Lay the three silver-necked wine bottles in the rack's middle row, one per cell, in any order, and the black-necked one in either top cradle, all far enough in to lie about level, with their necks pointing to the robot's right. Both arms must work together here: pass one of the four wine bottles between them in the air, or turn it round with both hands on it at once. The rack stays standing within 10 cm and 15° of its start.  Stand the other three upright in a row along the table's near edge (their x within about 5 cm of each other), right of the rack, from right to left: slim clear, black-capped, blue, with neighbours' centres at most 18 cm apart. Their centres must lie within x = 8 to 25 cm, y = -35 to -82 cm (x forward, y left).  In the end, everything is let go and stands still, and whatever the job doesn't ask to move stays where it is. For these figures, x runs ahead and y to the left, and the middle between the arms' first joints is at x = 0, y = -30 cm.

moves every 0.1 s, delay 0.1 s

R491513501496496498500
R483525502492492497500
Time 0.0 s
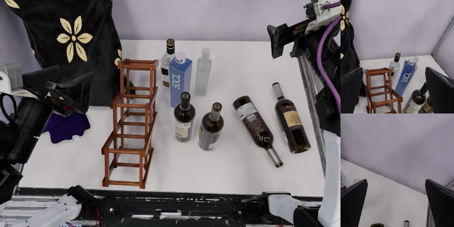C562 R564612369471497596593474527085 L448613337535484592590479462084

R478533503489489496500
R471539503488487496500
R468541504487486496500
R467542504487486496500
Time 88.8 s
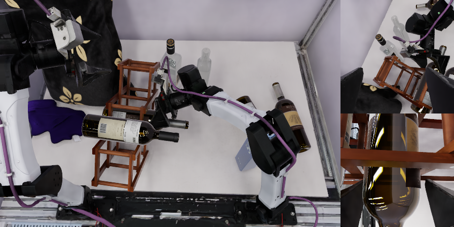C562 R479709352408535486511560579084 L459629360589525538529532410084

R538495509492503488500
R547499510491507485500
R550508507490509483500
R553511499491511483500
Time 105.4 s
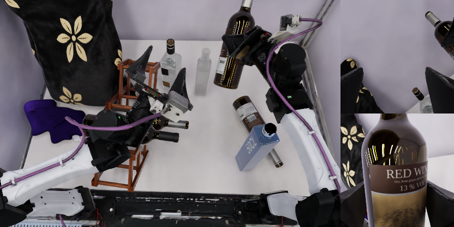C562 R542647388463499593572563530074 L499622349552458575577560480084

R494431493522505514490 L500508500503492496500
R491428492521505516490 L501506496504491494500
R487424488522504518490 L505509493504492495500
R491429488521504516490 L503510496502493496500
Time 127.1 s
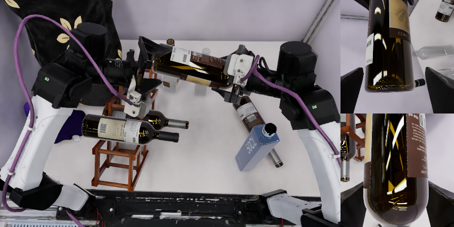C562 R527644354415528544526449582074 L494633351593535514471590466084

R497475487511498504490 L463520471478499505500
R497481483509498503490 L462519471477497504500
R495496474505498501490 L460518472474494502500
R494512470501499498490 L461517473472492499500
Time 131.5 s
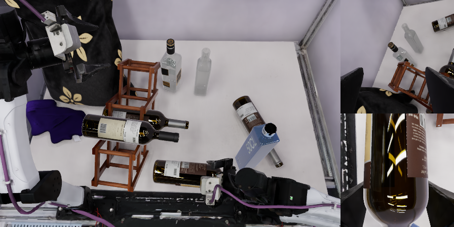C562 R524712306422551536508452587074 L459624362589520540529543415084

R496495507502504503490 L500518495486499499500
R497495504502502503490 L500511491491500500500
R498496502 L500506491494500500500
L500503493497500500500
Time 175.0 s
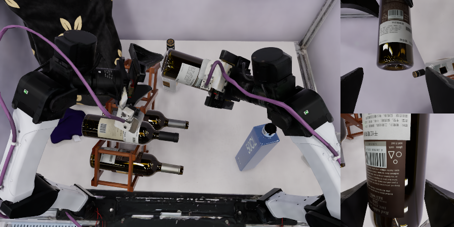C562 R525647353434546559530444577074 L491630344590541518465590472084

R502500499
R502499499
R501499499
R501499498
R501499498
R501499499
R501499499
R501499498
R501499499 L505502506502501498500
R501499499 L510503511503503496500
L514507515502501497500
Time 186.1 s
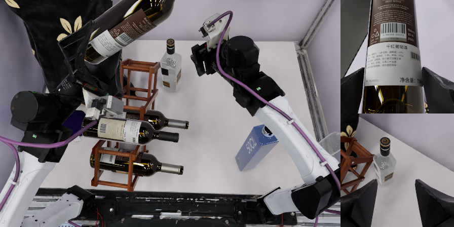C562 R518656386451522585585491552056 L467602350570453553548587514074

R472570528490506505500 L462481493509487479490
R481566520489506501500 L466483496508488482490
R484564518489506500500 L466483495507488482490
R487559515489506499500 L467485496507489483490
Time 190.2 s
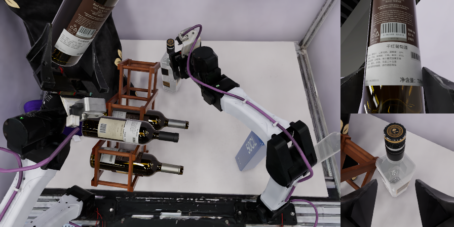C562 R504686400454529584588500548056 L453595345547430554566568532074

R500496500
R500496500
R500496500
R500497500
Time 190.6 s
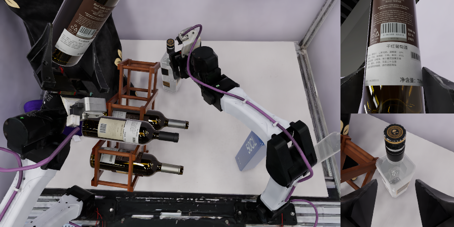C562 R504686400454529584588500548056 L453595345547430554566569531074

R500497500
R497493506502501501500
R495489512504502502500
R489494519503501501500
R485499524502500501500
R486509522
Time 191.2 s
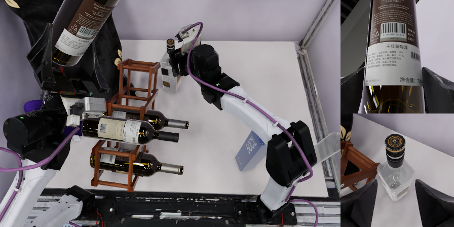C562 R502681401454525585588500548056 L453595345547430554566569531074

R487522520497500498500
R489525518496500497500
R489519519497500497500
R492516516497500498500
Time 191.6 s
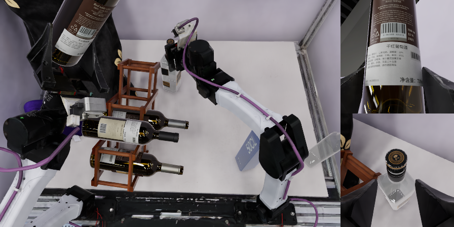C562 R499682406454524585588500548056 L453595345547430554566569531074

R493517514497500497500
R494519513496500497500
R494519514496500497500
R494522514496500497500
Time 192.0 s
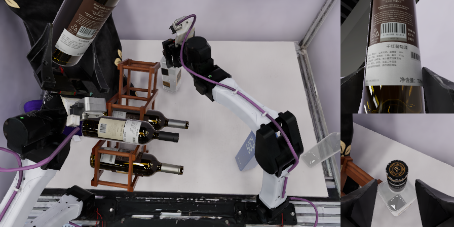C562 R498681409453522586588501548056 L453595345547430554566569531074

R495523513496500497500
R495522511496501497500
R497519509496501497500
R497517507497500497500
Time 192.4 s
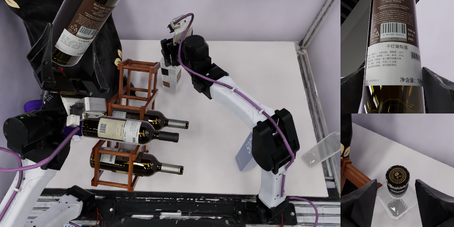C562 R496682411453523586588501548056 L453595345547430554566569531074

R499517507497500497500
R498518507496500497500
R498518506496500497500
R498518505496500497500
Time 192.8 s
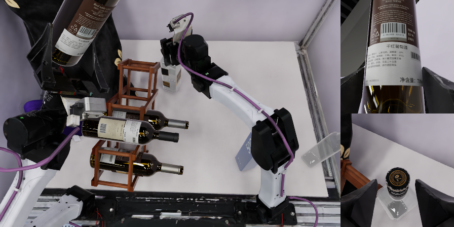C562 R496682412453523586588501548056 L453595345547430554566569531074

R500515502497500497500
R501508501498500498460
R500500500500500500460
R500496500501500500460
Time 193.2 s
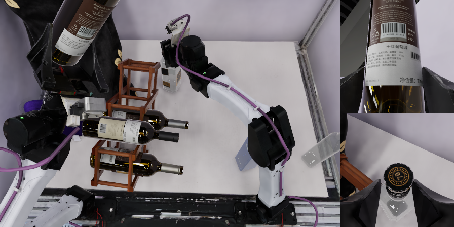C562 R496688413454527585588500548028 L453595345547430554566569531074

R499496500501500501473
R500496500501500501473
R500496501501500501473
R500496500
R499496500
R499496500
R500496500
R500497500
R500497500
R500496500
R500497500
R500497500
R499497500
R499497500
R499497500
R500497500
R502481500504500502490
R504465500506500504490
R506445500510500506490
R509426500513500508490
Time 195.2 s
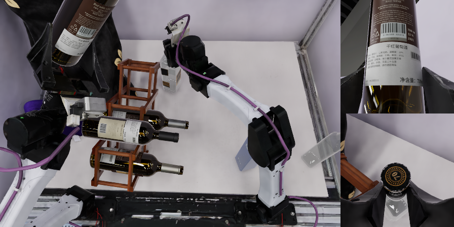C562 R496688413454527585588500548028 L453595345547430554566569531074

R509427500513500508490
R508428500514501508490
R515414496517501510490
R513417494516501509490
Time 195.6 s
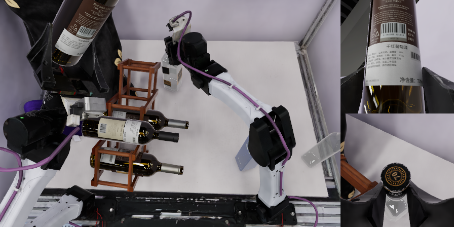C562 R497686413454528584588500548028 L453595345547430554566569531074

R512418494516501509490
R510421496516501509490
R507427496516501509490
R515414493517501510490
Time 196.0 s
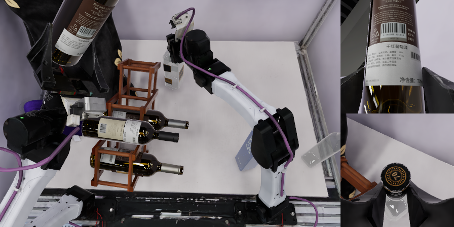C562 R499681413454527585588500548028 L453595345547430554566569531074

R515416493517501510490
R514420494516501509490
R523427489515501508490
R531441483511501506490
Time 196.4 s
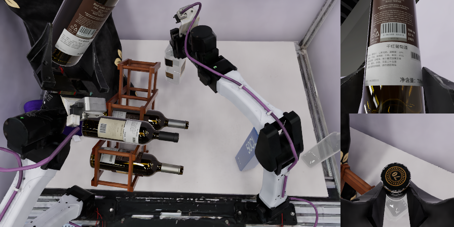C562 R501673412454521586588501547028 L453595345547430554566569531074

R541451477508502504490
R536461479507502503490
R537469478506502502490
R535477478505501501490
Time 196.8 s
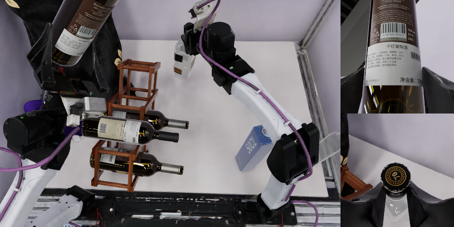C562 R513662407456516589590501544028 L453595345547430554566569531074

R538485475503501501490
R531484480503501501490
R532481479504501501490
R532480478505501501490
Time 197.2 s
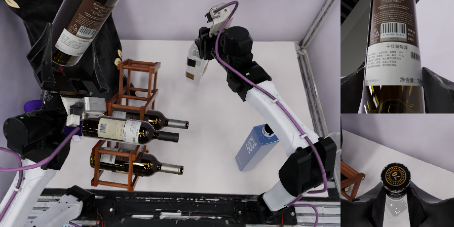C562 R523662401459519589591501542028 L453595345547430554566569531074

R536483474505501500490
R530485479505501500490
R531486479505501500490
R531488478504501500490
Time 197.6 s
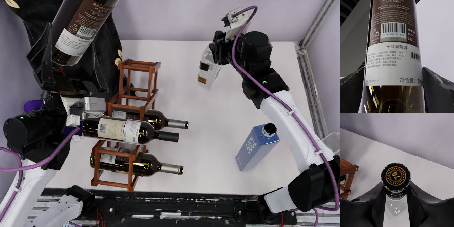C562 R533660395461519590592501540028 L453595345547430554566569532074

R535493475503501499490
R528493480503501499490
R528492479504501499490
R528493478504500499490
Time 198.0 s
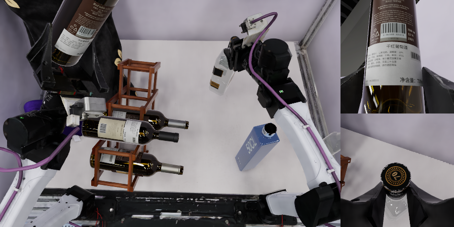C562 R543659389464520591593500537028 L453595345547430554566568532074

R533498475503500499490
R527498480
R527497480503501498490
R525499479503500498490
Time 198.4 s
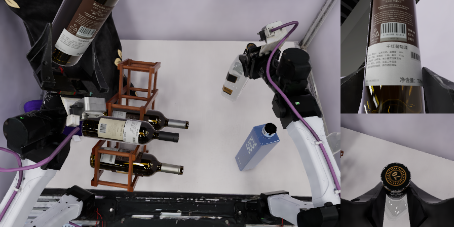C562 R554658382467520592594499534028 L453595345547430554566568532074

R530503476502501498490
R524503480
R525503480502501497490
R523504479502500497490
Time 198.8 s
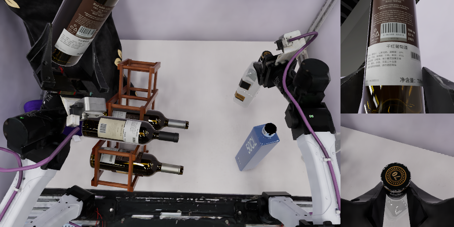C562 R564658375471520594595498530028 L453595345547430554566568532074

R528508475501501497490
R522507480
R522507479500501497490
R520509478500500497490
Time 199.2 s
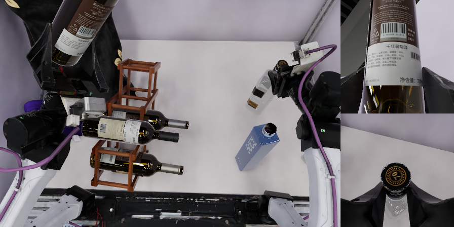C562 R573659367476519595597496525028 L453595345547430554566568532074

R525513474499501498490
R520513479
R518513478499500498490
R516515477499499498490
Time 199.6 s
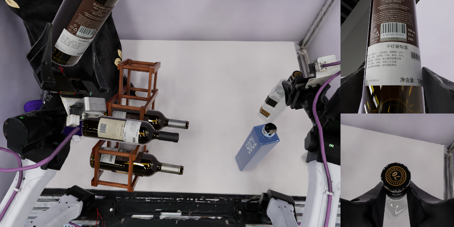C562 R583660358483519597598494518028 L453595345547430554566568532074

R520519472498500498490
R516517478
R513517477498500498490
R511520476498500499490
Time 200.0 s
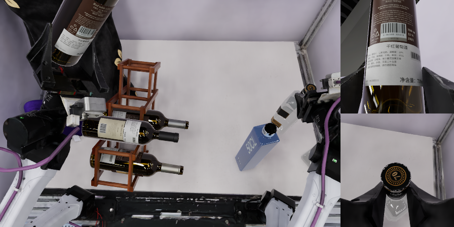C562 R590662349490519598599492511028 L453595345547430554566568532074

R514525471497501501490
R517529467497503501490
R514530467497502502490
R504527479497497503490
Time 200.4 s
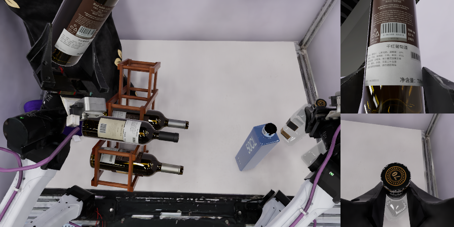C562 R596665339500519598600490502028 L453595345547430554566568532074

R496532491498493504490
R490536500499490504490
R489539504500490505490
R495534504500492503490
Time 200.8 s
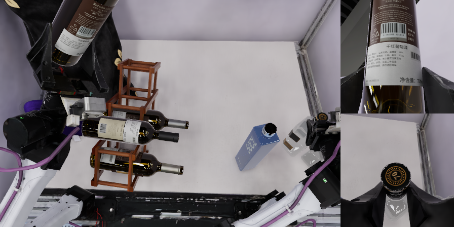C562 R597675334502521598600492500028 L453595345547430554566568532074

R498520505501493501490
R500512505501495500490
R499510505500495501490
R498514503499496503490
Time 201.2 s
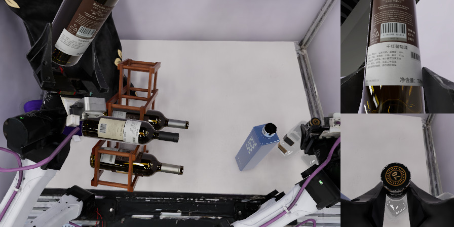C562 R597678334500521598600491501028 L453595345547430554566568532074

R499517502497497506490
R499519502497498507490
R499520502496498507490
R499520501496498508490
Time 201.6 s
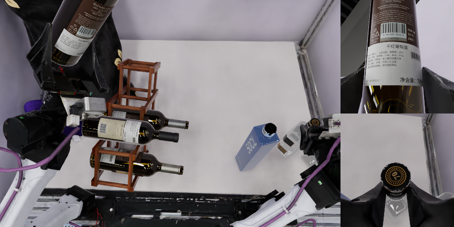C562 R597680334500521598600492501028 L453595345547430554566568532074

R500521501495499508490
R500522500495499509490
R499524500494499510490
R500522500494499509490
